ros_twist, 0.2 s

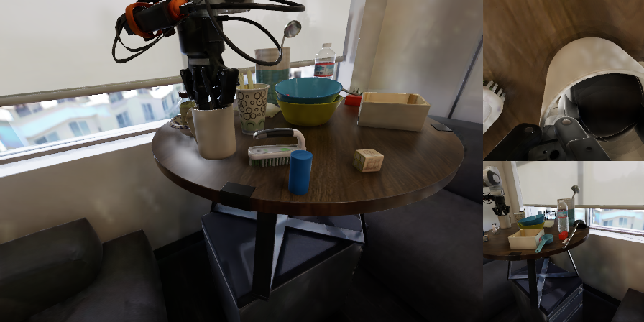R 567 312 77, -1 0 -100, 98 19 -1, 42. Camera 208 488 191, 73 -49 -47, -58 -81 -6

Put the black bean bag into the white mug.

twist: {linear: {x: -0.001, y: -0.001, z: -0.002}, angular: {x: 0.00, y: 0.00, z: 0.00}}
gripper: {position: 0.002}
